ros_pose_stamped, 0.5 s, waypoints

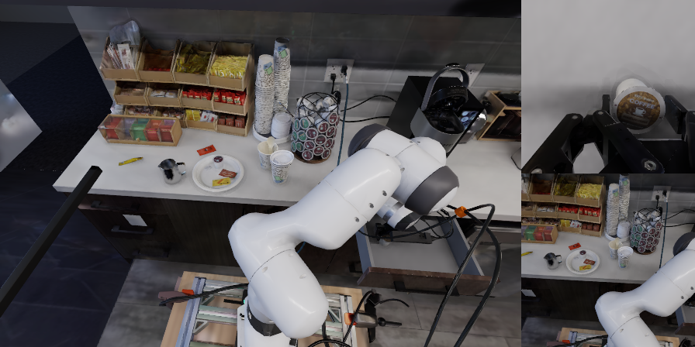R 377 -461 -134, 0 0 -100, -4 100 0, 60. Camera -204 2 852, 67 8 -74, 12 -99 0
pose: {position: {x: 0.3774, y: -0.4609, z: -0.1337}, orientation: {x: 0.021, y: -1.000, z: 0.001, w: 0.000}}
gripper: {position: 0.0597}

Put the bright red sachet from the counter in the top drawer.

pose: {position: {x: 0.3736, y: -0.4439, z: -0.0650}, orientation: {x: 0.009, y: -1.000, z: -0.001, w: 0.001}}
gripper: {position: 0.0592}
